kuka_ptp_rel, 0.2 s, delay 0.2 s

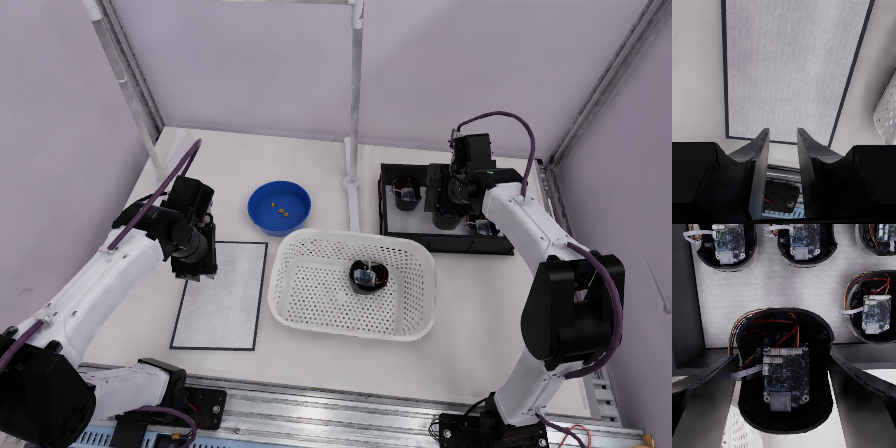R joints 13 103 83 -33 7 9, 442 -217 149, 62 1 -79, 3 -100 1, 67. L joints -11 70 58 -59 -9 -21, 228 277 141, 35 8 -93, 20 -98 -1, 22. Camera -128 1 874, 56 3 -83, 9 -100 3

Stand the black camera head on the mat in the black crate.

R: PTP_REL {A1 -0.98, A2 1.50, A3 -2.35, A4 4.05, A5 -0.75, A6 -0.73}
R: GRIP(54.9)
L: PTP_REL {A1 -7.25, A2 9.37, A3 8.30, A4 -0.96, A5 -0.12, A6 -3.81}
L: GRIP(20.7)
